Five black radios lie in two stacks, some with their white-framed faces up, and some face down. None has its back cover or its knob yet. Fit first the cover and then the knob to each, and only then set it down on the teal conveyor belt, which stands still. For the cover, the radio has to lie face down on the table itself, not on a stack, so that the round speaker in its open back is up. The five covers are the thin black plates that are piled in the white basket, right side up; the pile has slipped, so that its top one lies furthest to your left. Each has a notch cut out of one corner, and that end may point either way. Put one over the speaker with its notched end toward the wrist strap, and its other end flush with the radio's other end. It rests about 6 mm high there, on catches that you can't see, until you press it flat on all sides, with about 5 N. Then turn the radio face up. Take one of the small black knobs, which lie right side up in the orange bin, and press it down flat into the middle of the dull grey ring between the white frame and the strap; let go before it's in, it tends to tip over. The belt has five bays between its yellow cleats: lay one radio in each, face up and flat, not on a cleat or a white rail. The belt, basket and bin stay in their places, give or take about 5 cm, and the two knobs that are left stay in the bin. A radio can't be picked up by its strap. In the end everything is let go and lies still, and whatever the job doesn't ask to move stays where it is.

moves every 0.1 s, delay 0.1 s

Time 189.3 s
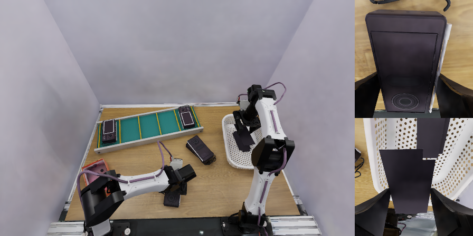C551 R581681371498599515599500516062 L493720307502597525599501490081

R430515477504510498490 L500477499
R433517475503512497490 L499464498
R434518472503513497490 L499453498
R435517471503513497490 L484444506498496500500
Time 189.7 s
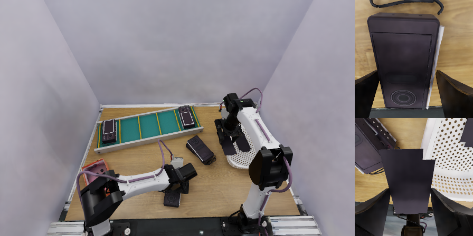C551 R556683359498599516599500515062 L494716307501596526599501490086

R435518468502513497490 L469440513496491501500
R436518465502514497490 L445454525493483502500
R437518464502515497490 L427469533490477503500
R438519461501515497490 L418484531487475502500
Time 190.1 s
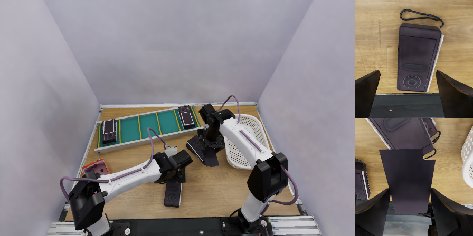C551 R533685345499599516599499511062 L487701316501596528600498503086

R438518460502515497490 L418490527485476500500
R440519458502515496490 L428492519486479498500
R441520456502515496490 L437493513487483496500
R443523457501515495490 L456493504489489496500
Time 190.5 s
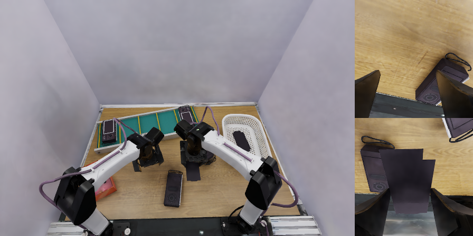C551 R512686330499599517600500506062 L462699330493598519593500536086

R444527458501515494490 L470492500491494495500
R455538470501515494490 L488492494493499496500
R465546479501513493490 L498491492495503496500
R483548495502512494490 L504491492496504496500
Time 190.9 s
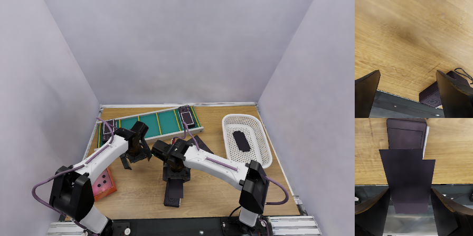C551 R494690313500599516600500500062 L451699333492599512588501547086

R494549505502509494490 L504492492496504497500
R502542509502507493490 L503492493497504497500
R503533509503504494490 L503492493497503497500
R503526509503503494490 L502493494497503498500
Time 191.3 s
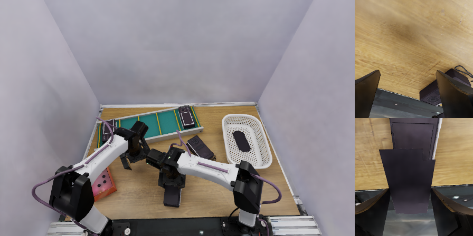C551 R491697311501599516600500494062 L452698332494599511589500546086

R505525509502503493490 L501494495498502498500
R506523508502503493490 L500496497
R507523508502502493490 L500498498
R506521506501502493490
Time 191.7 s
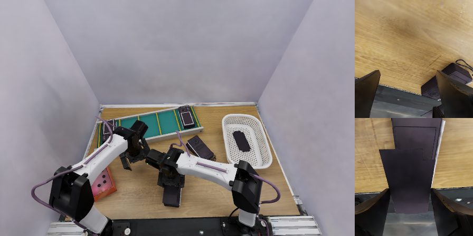C551 R490698312502598517600500492062 L452696331496600509590500544086

R505515504501501495490
R502506503
R501500502
R501498501
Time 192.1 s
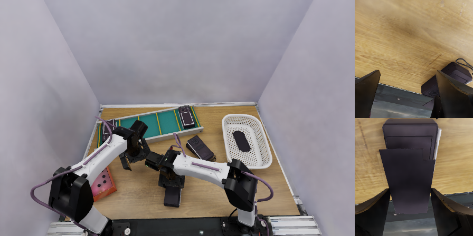C551 R491703313507598518599494491062 L452696331496600509590500544086

R501498500
R501498500
R501498500
R501498500
R501498499
R501498499
R500498499
R500498499
R500498499
R499506500498500501490
R499514500497500501490
R498518500497500501490
R497520500497499501490
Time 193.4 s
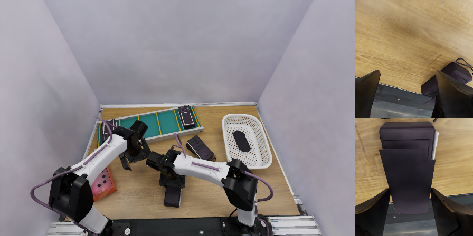C551 R493705314508598518599493490062 L452696331496600509590500544086

R495520499497499501490
R494521499497498501490
R495518498497498500490
R496515498497498500490
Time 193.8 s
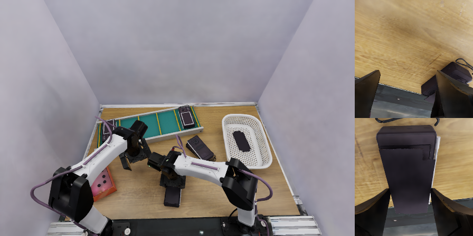C551 R492708314507598518599495489062 L452696331496600509590499544086

R497512497497498500525
R497510497497498500525
R498510497497498499522
R498509497497498499500
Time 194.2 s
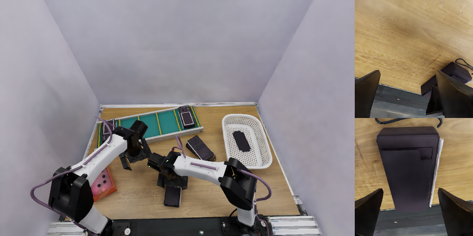C551 R492710314506598517599495489085 L452696331496600509590499544086

R498508497498498499500
R499505498
R499502499
R499487499
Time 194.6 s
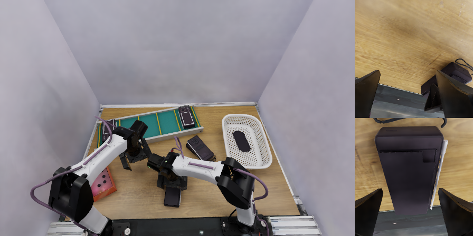C551 R492712313507599516599494491086 L452696331496600509590499544086

R500474499
R499467500
R498463501
R500480499501500501460
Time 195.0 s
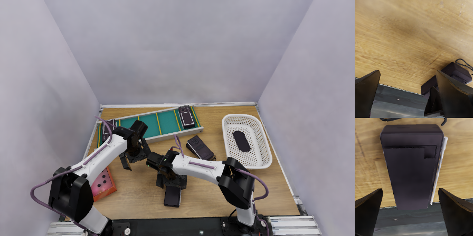C551 R491708314507599515599495491086 L452696331496600509590499544086

R503496498502500500460
R504507497503501500460
R503513498503501501484
R500512501504501502489
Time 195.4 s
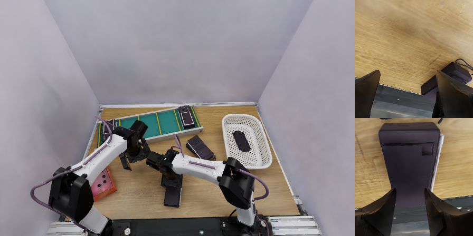C551 R492709313509599514599493491039 L452696331496600509590499544086

R496508504505501503500
R500509503504501500500
R504512502503501498500
R510519500502501494500
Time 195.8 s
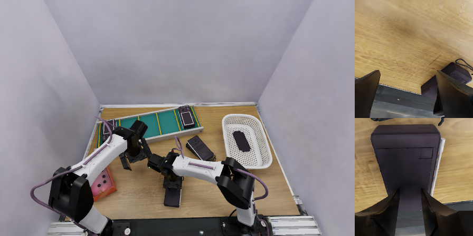C551 R493712313508599515599493491033 L452696331496600509590499544086

R515527498501501491500
R521535495499501488500
R528543493498501484500
R528543493498501484500
